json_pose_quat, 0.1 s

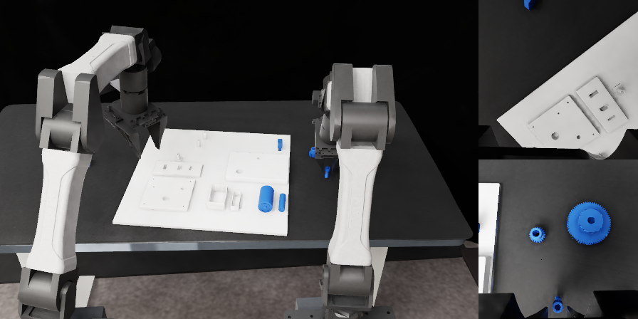R 420 -304 34, 47 -6 -88, -12 -99 0, 22. L 396 115 125, 8 9 -99, 67 -74 -1, 50. Camera -542 -43 776, 81 -4 -59, -5 -100 0
{"right": {"position": [0.420, -0.304, 0.034], "rotation": [0.017, 0.968, -0.057, 0.243], "gripper": 0.022}, "left": {"position": [0.396, 0.115, 0.125], "rotation": [0.026, -0.932, -0.359, -0.055], "gripper": 0.050}}

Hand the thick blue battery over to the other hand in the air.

{"right": {"position": [0.394, -0.285, 0.107], "rotation": [0.029, 0.938, -0.074, 0.339]}}
